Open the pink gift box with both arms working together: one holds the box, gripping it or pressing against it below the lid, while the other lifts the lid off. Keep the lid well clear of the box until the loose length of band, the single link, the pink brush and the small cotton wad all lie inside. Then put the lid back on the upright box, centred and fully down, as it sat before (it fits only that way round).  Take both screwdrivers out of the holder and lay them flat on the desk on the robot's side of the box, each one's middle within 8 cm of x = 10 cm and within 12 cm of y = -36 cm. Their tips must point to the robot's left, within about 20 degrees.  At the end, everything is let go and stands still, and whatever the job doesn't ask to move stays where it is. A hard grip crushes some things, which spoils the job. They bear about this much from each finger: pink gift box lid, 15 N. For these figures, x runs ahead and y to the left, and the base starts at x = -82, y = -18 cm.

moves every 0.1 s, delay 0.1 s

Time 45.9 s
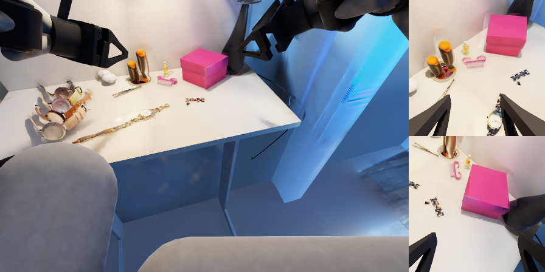C545 R522547370438555555548472583081e605546286 L452549360539552576589500454051e409560259

R495515511521489488492 L538530527505506498500
R494517510520489489495 L539527527504507499500
R494520510519489489492 L537521529502508500500
R494520511519489489495 L534519530501508501500
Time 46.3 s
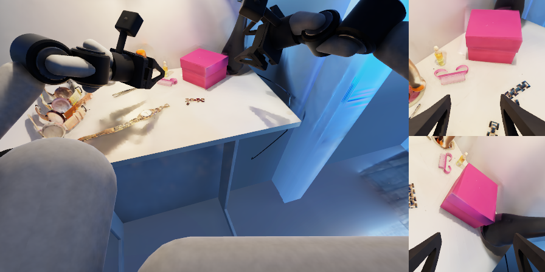C545 R520551375438548562531443576073e607545282 L467565369547548574585499447051e409559261

R496520513519490488492 L536516531501508501500
R495521513519489488495e496507502 L539517530500509501500
R493519512519489489492 L531511522500507500500
R492516512520489490495 L521504515500505500500
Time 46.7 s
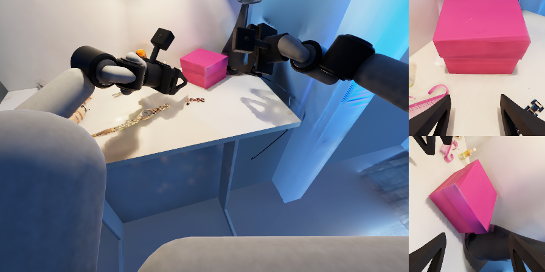C545 R517560380434540564504417556062e607549282 L482578382554551567578499437051e417561275

R491515512520489490492 L510498508
R491519512519489490495 L504497503
R491517510517490491494 L503497500
R492513508514492493500 L502498500
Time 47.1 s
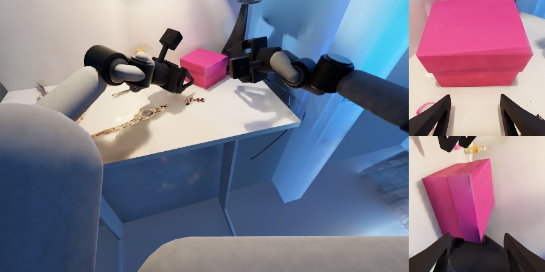C545 R515566386430531564484406529053e603553285 L485579385556551566576500435051e420562279

R494506503508495496500 L502498500
R496502500 L502498500
R497500499 L501498500
R498500499
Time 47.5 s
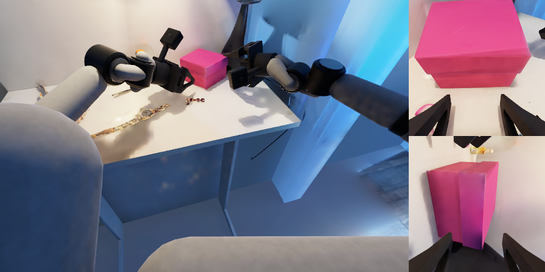C545 R514569388428529563478404519051e601555286 L485579385556551565576500435051e420562279

R498500499
hold
hold
hold
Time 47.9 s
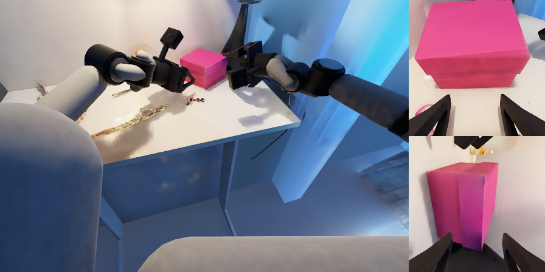C545 R514569388428529563478404518051e601555287 L485578385556551565576500435051e420562279

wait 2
R496502503 L503501504
R492504506 L506502509
R488505508499500501500 L509501510501499499500
R486505509 L509499510
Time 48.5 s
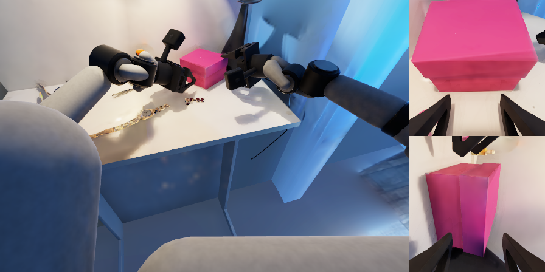C545 R512570389428529563478404518051e599557288 L487580387556551565576500435051e421562281

R487504509 L507499507
R490502507 L504497506
R493500505 L502496504
R496499505 L501498502
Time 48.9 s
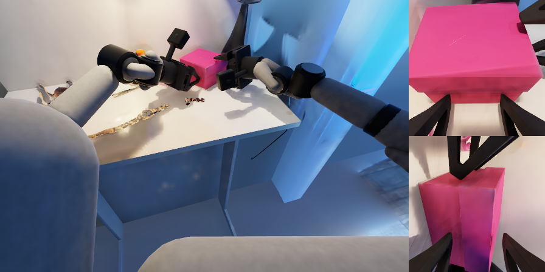C545 R507573392427528562479404519051e594560291 L489580389556550566576499435051e424563283

R498498503500500500495
R499497502500500500495
R500497501500500499494
R501497501500500499494
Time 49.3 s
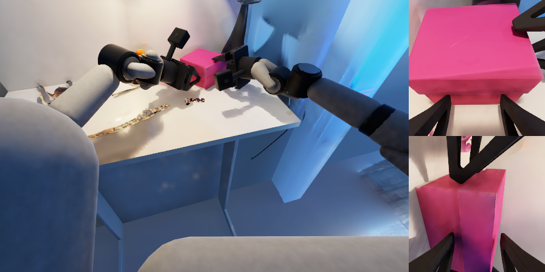C545 R506573393427528562480404519046e593560292 L489580390556550566576499435051e424563283

R501497501500500499494
R501498501500500499494
R501498501
R501499501
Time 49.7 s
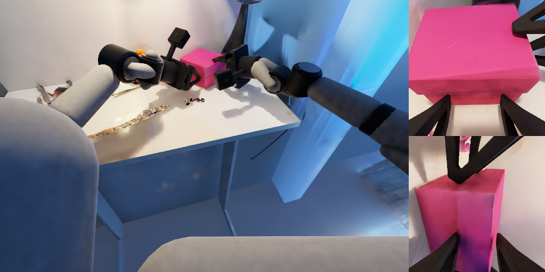C545 R506573393427528562479404519037e593560292 L489580390556550566576499435051e424563283

hold
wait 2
R500498500500500500495
R500498500500500500495
R500499500500500500495
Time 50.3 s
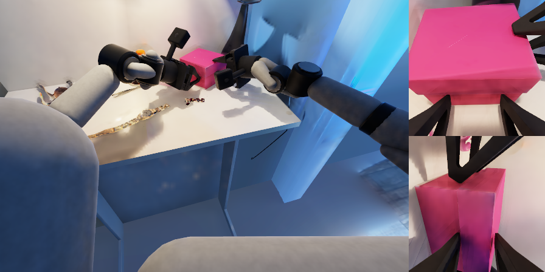C545 R506573393427529562479404519034e593560292 L489580390556550566576499435051e424563283

hold
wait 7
L501500501
R501495501 L501501501
R502492501
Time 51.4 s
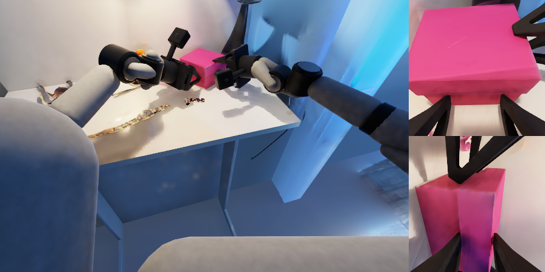C545 R506573393427529562479404519032e593559292 L489580390556550566576500435051e424564283

R501487501 L500501501
R500482501 L500501501
R501479501 L501502501
R501480501
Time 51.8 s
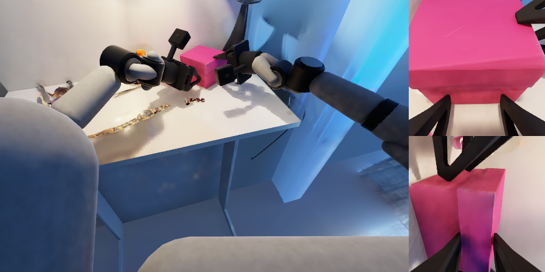C545 R507570394427530562478404520032e593558292 L490580390556550566576500435051e425564283

R500485500
R500487500
R500488500
R500487500 L500499501
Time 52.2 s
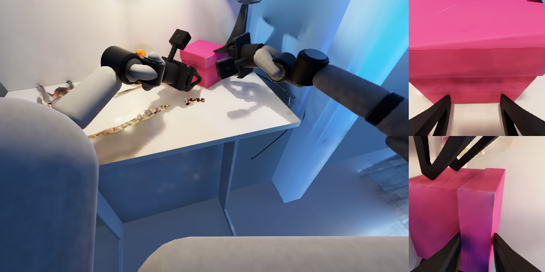C545 R507566394427530562478405520032e594556293 L490581390556550566576500435051e425564284

R500487500
R500488500
R500488500
R500488500 L501499500
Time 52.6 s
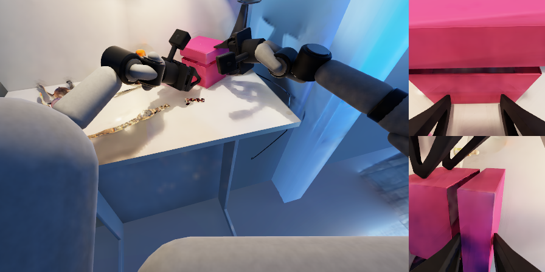C545 R507563394427530562478405520032e594555293 L490581391556550566576500436051e425564284

R500491500
R501494500
R500496500
R500496500
